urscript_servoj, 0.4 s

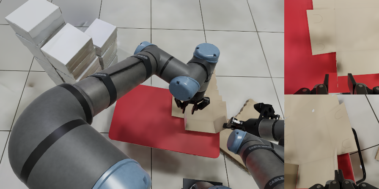R joints -107 -84 -150 -28 121 3, 309 -342 67, 28 45 -85, -23 -83 -51, 3. L joints -122 -105 -103 -72 81 -28, 341 -163 115, -23 -4 -97, -4 -100 5, 35. Camera 25 16 886, 43 3 -90, 11 -99 2
servoj([-1.8709, -1.4645, -2.6114, -0.4842, 2.1087, 0.0476]) # right
rq_move(247) # right
servoj([-2.1211, -1.8326, -1.8022, -1.2556, 1.4121, -0.4964]) # left
rq_move(153) # left

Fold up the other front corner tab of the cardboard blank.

servoj([-1.3895, -1.3628, -2.3935, -1.0187, 1.6052, 0.2079]) # right
rq_move(255) # right
servoj([-1.9042, -2.0184, -1.6149, -1.4554, 1.1833, -0.1261]) # left
rq_move(154) # left
